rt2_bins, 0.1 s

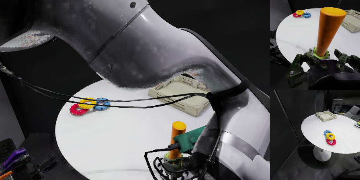R 554 -290 72, 29 76 -58, 94 -35 1, 88. Camera 187 -481 528, 61 63 -48, 72 -69 -1

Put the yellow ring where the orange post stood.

0 127 127 147 118 131 128 1
